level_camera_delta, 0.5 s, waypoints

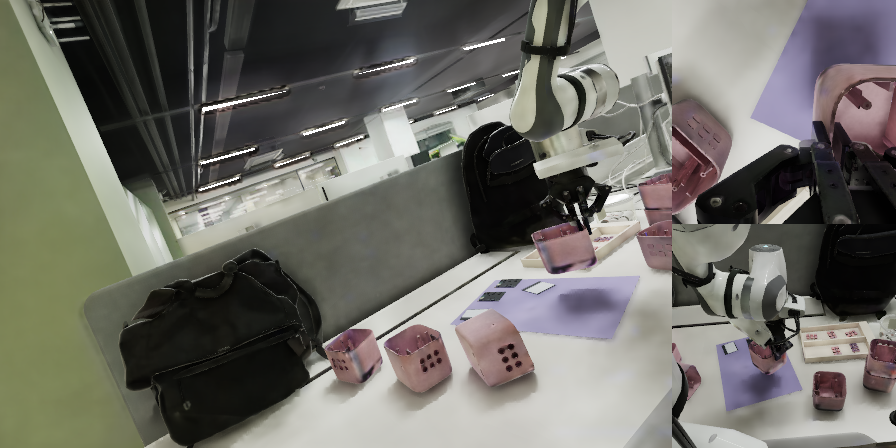R 476 254 712, -1 100 -1, -90 0 44, 4. Camera 399, -3 7 100, 93 36 0

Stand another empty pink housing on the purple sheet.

R536536499503500503496
